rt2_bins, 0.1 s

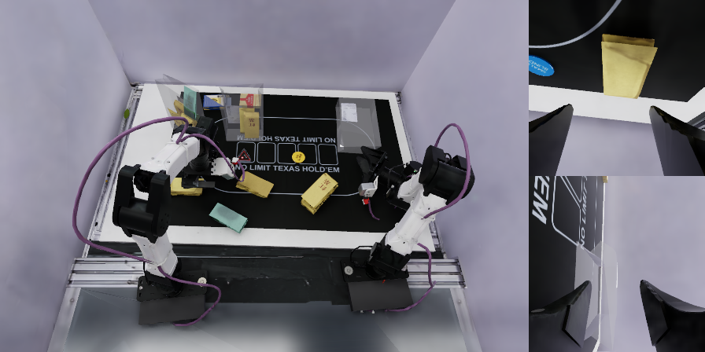R 381 -341 70, 65 76 -6, 5 4 100, 57. L 335 258 87, 11 15 -98, -99 5 -10, 86. Camera -147 67 933, 48 -6 -88, -8 -100 2

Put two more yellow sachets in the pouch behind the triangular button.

0 128 128 128 128 128 128 90 128 128 128 128 128 128 0
